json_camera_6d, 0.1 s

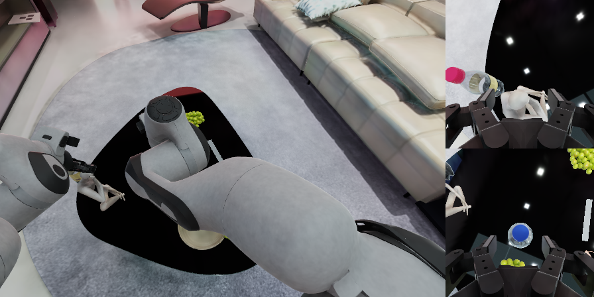R -193 23 735, -24 32 92, 80 -47 37, 62. L -471 55 724, -6 15 99, 96 27 2, 70. Camera 865, 0 -62 -78
{"right": {"position": [-0.193, 0.023, 0.735], "rotation": [-0.547, -0.825, 0.143, 0.803, -0.470, 0.367], "gripper": 0.062}, "left": {"position": [-0.471, 0.055, 0.724], "rotation": [0.260, -0.952, 0.163, 0.964, 0.267, 0.020], "gripper": 0.070}}

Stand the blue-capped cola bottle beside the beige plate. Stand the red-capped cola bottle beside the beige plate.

{"right": {"position": [-0.194, 0.022, 0.736], "rotation": [-0.553, -0.820, 0.146, 0.799, -0.473, 0.371], "gripper": 0.062}, "left": {"position": [-0.544, 0.025, 0.740], "rotation": [-0.071, -0.974, 0.217, 0.988, -0.038, 0.151], "gripper": 0.070}}
